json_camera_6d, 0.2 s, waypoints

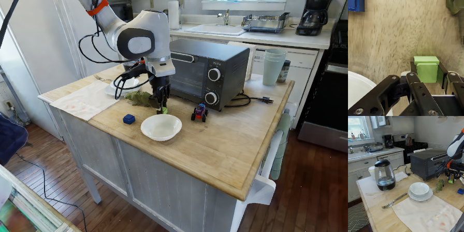R -48 -24 761, 4 83 55, 40 -52 76, 32. Camera 413, -4 -83 -55
{"arm": {"position": [-0.048, -0.024, 0.761], "rotation": [-0.915, -0.193, 0.355, 0.402, -0.516, 0.757], "gripper": 0.032}}

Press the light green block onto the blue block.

{"arm": {"position": [-0.052, -0.046, 0.745], "rotation": [-0.914, -0.194, 0.356, 0.404, -0.515, 0.756], "gripper": 0.000}}
